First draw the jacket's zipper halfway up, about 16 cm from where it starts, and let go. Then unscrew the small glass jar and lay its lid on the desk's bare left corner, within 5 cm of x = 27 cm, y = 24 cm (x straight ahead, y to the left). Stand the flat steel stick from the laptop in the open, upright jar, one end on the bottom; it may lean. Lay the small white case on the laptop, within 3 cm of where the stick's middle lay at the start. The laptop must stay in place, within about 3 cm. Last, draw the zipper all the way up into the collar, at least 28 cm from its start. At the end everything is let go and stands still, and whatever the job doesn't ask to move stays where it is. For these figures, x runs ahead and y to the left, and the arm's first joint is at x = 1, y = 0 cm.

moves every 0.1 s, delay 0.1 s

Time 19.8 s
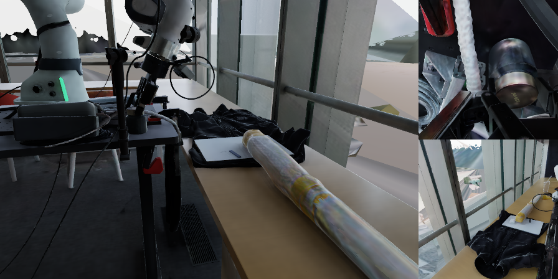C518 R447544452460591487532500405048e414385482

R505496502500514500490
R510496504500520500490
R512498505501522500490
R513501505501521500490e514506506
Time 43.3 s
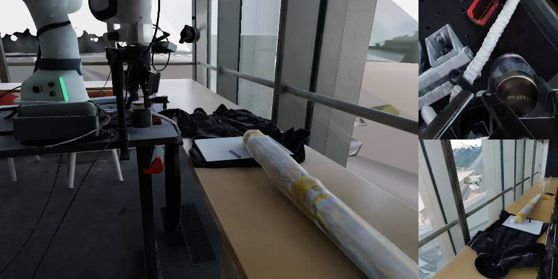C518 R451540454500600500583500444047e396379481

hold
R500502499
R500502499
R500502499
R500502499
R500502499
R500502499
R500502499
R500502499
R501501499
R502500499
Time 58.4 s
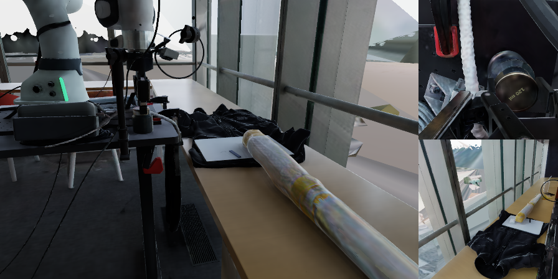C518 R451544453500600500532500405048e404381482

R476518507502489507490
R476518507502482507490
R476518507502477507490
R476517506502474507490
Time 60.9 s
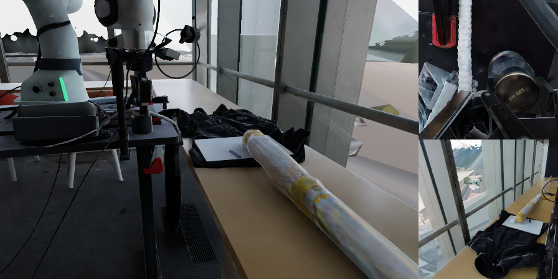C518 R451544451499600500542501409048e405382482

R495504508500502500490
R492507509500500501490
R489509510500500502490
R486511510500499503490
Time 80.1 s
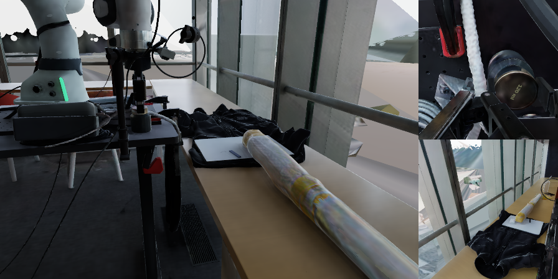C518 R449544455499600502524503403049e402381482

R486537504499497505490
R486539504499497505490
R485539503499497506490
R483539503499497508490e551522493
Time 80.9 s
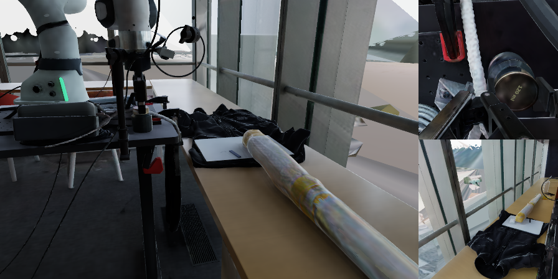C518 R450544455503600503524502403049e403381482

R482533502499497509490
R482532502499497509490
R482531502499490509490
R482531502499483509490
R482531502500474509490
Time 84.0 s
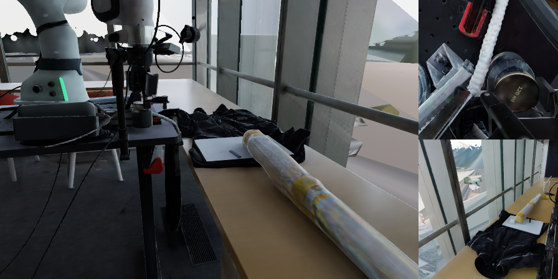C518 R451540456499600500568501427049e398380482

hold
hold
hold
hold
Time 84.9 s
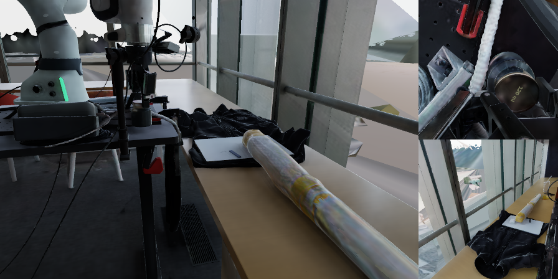C518 R450540455500600501560501420049e397379482

R502513495499529500490
R503513496499520500490
R505513496499513499490
R505511497499507499490
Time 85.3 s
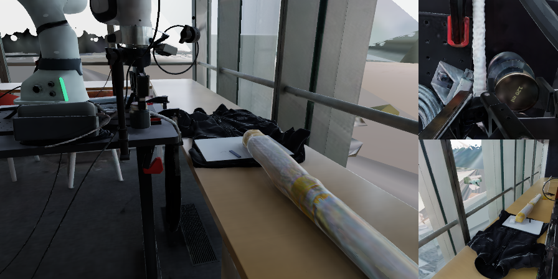C518 R449541455499600501539501408049e398380482

R506509497499505499490
R507508498
R507507499
R507506499
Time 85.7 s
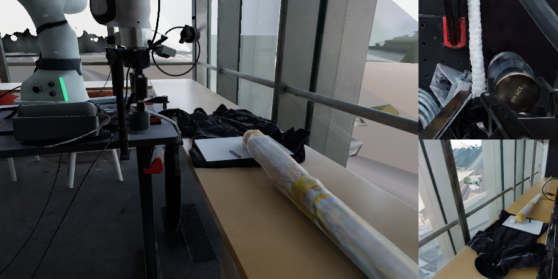C518 R449542454499600501535501406049e400380481

R506506499
R504505499
R503503499
hold
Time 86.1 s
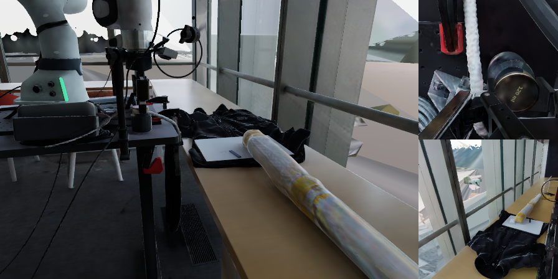C518 R450544454500600500533500406049e403381481

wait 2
R499498500
R499498500
R499498500
R499498500
R499498500
R499498500
R499498500
R499498500
R499498500
R499498500
R499499500
R498499500
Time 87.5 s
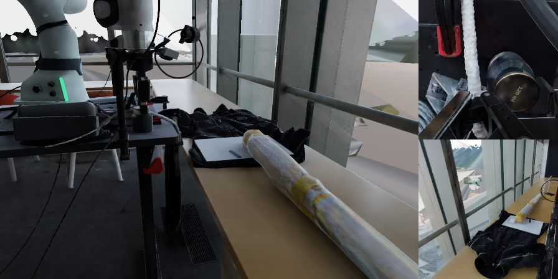C518 R451544454500600500533500406049e404381481

R497500501
R497500501
R498500500
hold
hold
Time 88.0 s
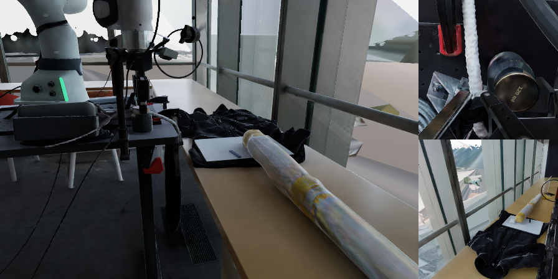C518 R451544454500600500533500406049e403381481

hold
R499502500
R499506500
R496508501500499502490
R494511501
R492512501500500503490
R491512501500500504490
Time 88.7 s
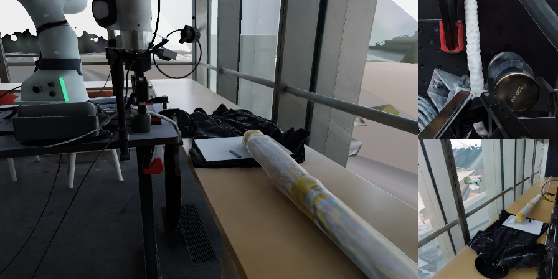C518 R450544454500600500534500406049e403381481

R490515501501500504490
R488518502501500505490
R486521502501500505490
R484524502501501506490
R483527503501501506490
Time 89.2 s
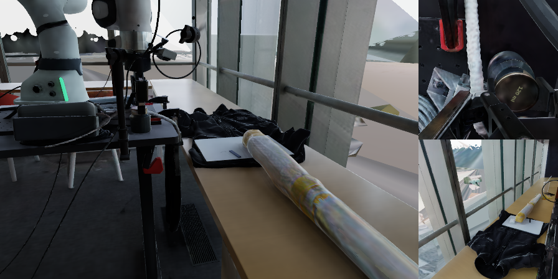C518 R449544454500600501534501406049e403381481

R482529503501501507490
R482531503501493507490
R482533503501484507490
R482534503501475507490
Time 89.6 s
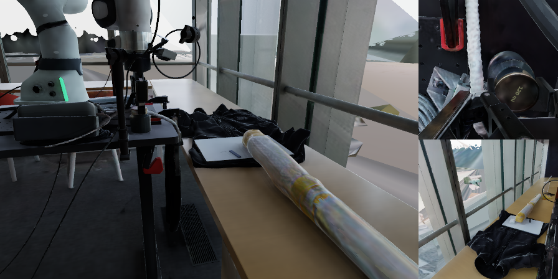C518 R449544454500600501537501407049e403381481

R482534503501469507490
R482536504502462507490e541519483
R482539504502456506490e544521480
R482540504502460507490e545521478
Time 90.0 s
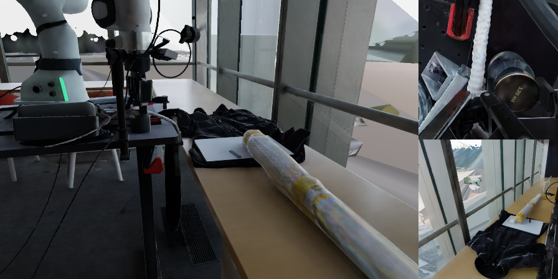C518 R449544454500600501554501416049e403381481

R483542505502455506490e548524476
R482543505502468507490
R481543507502482507490
R481546509502485507490e552526476
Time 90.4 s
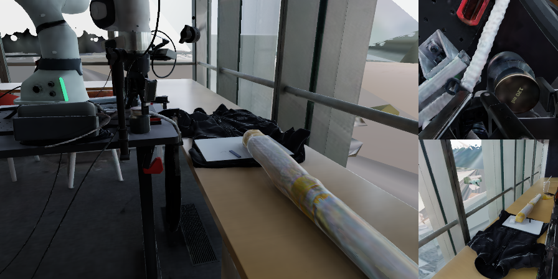C518 R449545453500600500575500434049e404381480

R483548509502487507490e555528475
R482550510502487508490e558529474
R482553511502487508490e560530474
R485549509502492507490e554528476
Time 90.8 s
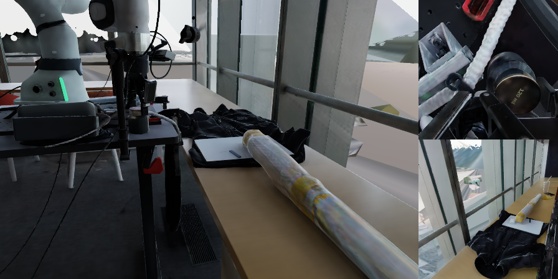C518 R448545453500600500578500438050e404382479

R485551509502492507490e555528476
R500500500500500500490
R500500500
R503497498
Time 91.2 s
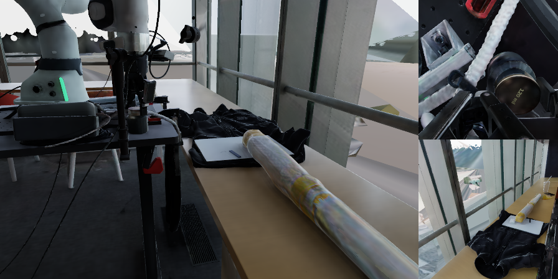C518 R448545452499600500579501439049e404381479

R503498499
R502499500
hold
hold
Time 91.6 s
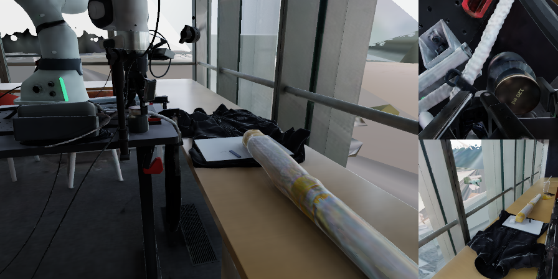C518 R448544452500600500579500439049e403381480

hold
hold
R501500502
R501500502
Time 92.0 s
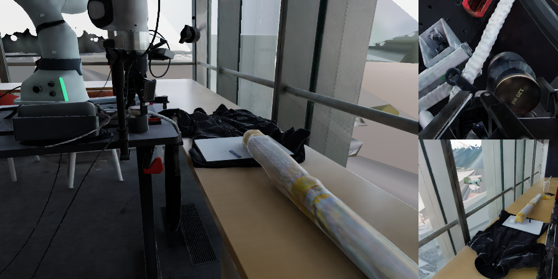C518 R448545452500600500579500439049e403381479

hold
hold
hold
hold
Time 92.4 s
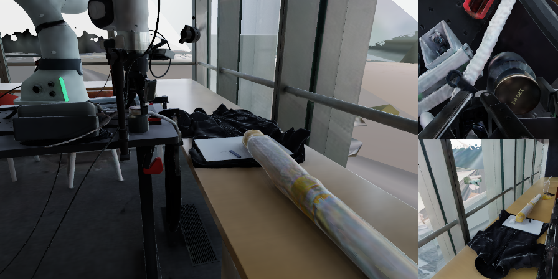C518 R448545452500600500579500439049e403381480

hold
R502499500
R504497501
R506497503
R508498504
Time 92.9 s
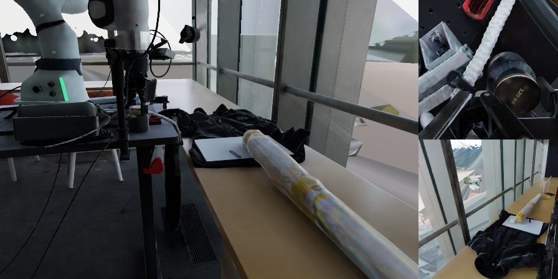C518 R449544452500600500579500438049e402381480

R507501504
R506505504
R504505503
R504505502
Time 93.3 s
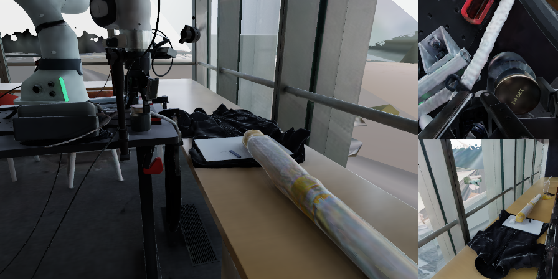C518 R450544453500600500579500439049e402381480

R503505501
R503505501
R503505501
R503505501
R503505501
R502505501
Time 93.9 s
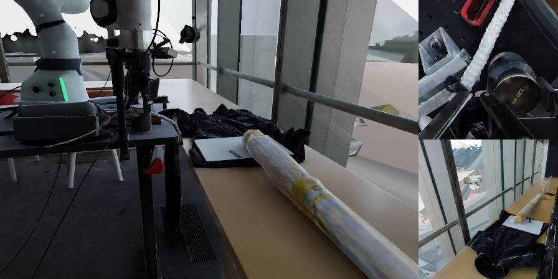C518 R450544453500600500579500439049e403381480

R502504501
R501502500
hold
hold
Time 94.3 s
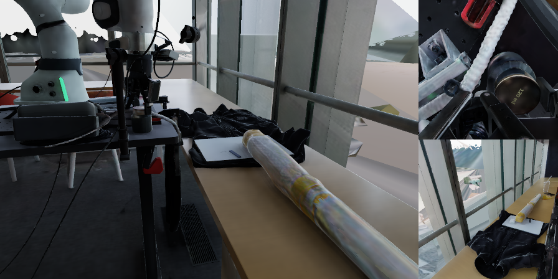C518 R451545454499600500579501439049e404382480

hold
hold
hold
hold
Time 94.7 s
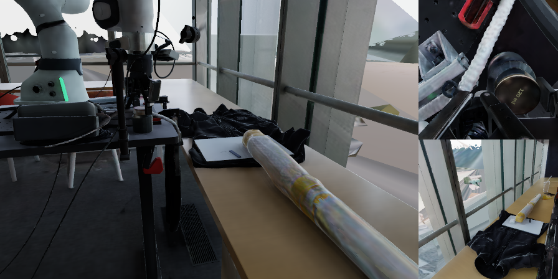C518 R451545454500600500579500438049e405382480

hold
R498499500
R498499500
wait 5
R501498500500500499514
R501498500500500499510
R501498501500507500510
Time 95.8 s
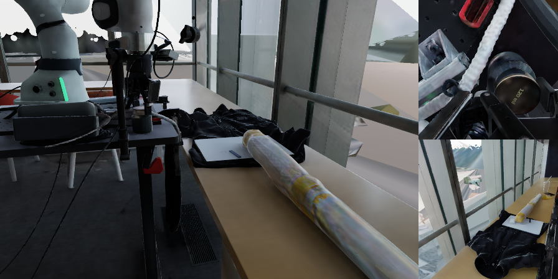C518 R451545453500600500579500438052e405382480

R500498502500515500505
R500497502500526500500
R501497503501534501500
R501497504501537501500
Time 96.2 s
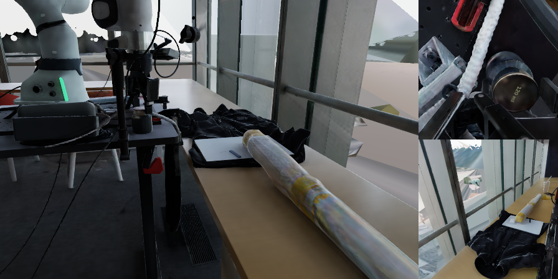C518 R451544453501600499569499428059e404381480

R501497504501537501500
R500497504501532501500
R499498504502528502500
R498499504502519502500
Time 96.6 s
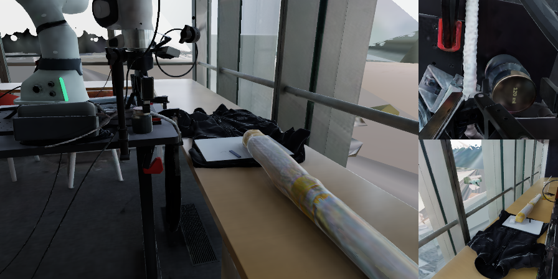C518 R452543453502600499543498410059e403381481

R498499504502512502500
R499500504501507502500
R498500504501505502500
R498500504501504502500
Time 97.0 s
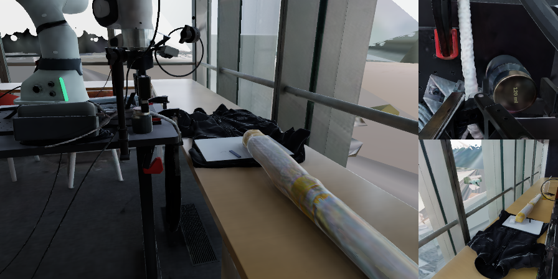C518 R452543453502600499533498406059e403381481

R498500503501503502500
R498500502
hold
hold
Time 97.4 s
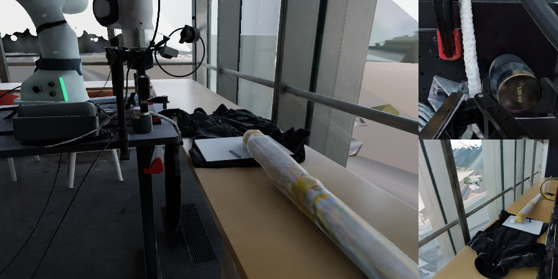C518 R452543454501600500530500405059e402381481

hold
hold
hold
hold
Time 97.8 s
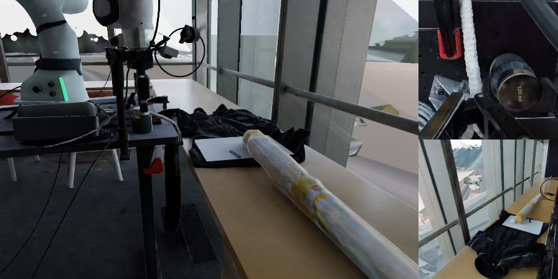C518 R452543454501600500530500405059e402381481

R502501498
R503502496
R502502496
R502502497
R501502497
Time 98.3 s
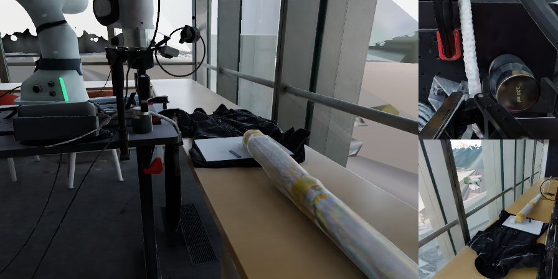C518 R452543454501600500530500405059e402381481

R501502497
R500503497
R500503498
R500503498
R500503498
R500503498
R500502498
R500502498
hold
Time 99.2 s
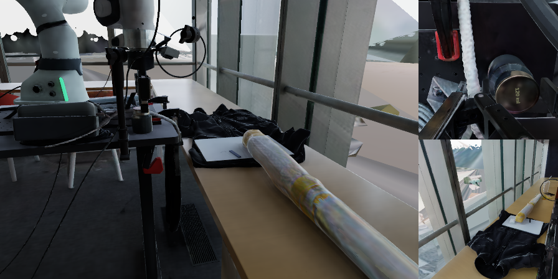C518 R452543453500600500530500405059e403381481

hold
hold
hold
hold
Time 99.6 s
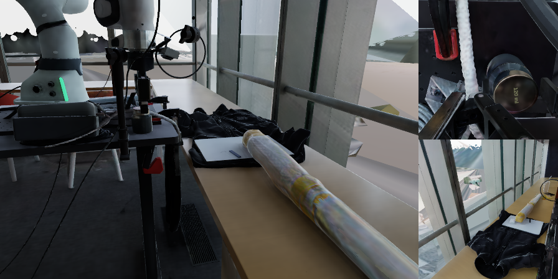C518 R452544453500600500530500405059e403381481

hold
hold
hold
hold
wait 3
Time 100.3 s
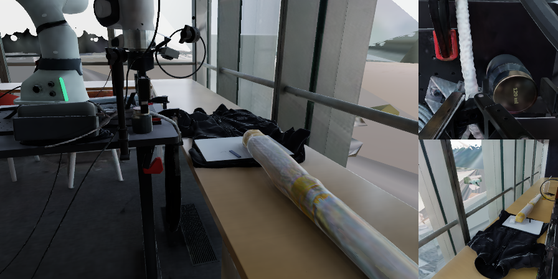C518 R452544453500600500530500405059e403381481

hold
hold
R499499501500500500460
R499499501500500500460
R499499501500500500460
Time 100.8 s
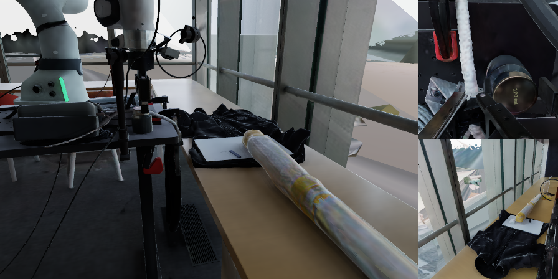C518 R452544453501600500530500405052e403381481

R499500501500500500460
R499500501500500500460
R499500501500500500460
hold
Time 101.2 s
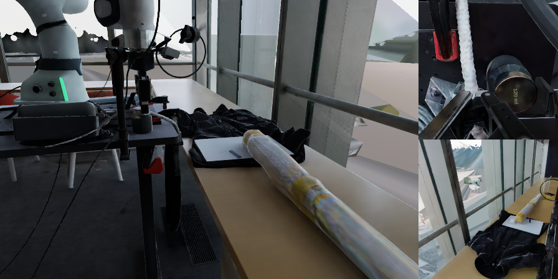C518 R452543453501600500530500405048e403381481

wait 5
R494503502501500502490
R489507503501500503490
R484510504501500504490
R479514505502500505490
R477516506502499506490
R476517506502498507490
R477517506502486507490
R477517506503474507490
